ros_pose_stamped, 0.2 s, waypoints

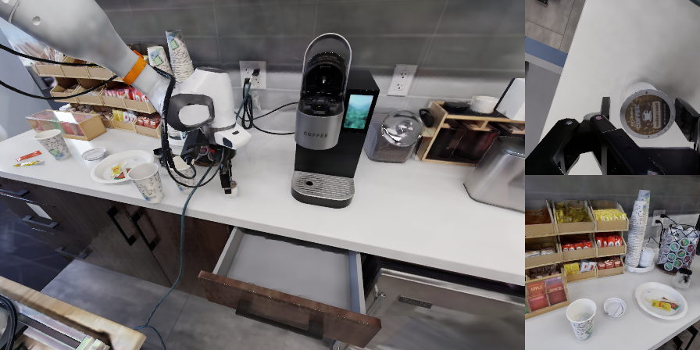R 524 -311 48, -3 0 -100, 91 41 -3, 62. Camera 57 -590 495, 75 26 -61, 31 -95 -3
pose: {position: {x: 0.5236, y: -0.3114, z: 0.0476}, orientation: {x: -0.543, y: -0.840, z: 0.010, w: 0.013}}
gripper: {position: 0.0617}

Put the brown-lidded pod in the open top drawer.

pose: {position: {x: 0.5292, y: -0.3130, z: 0.0451}, orientation: {x: -0.539, y: -0.842, z: 0.000, w: 0.002}}
gripper: {position: 0.0620}
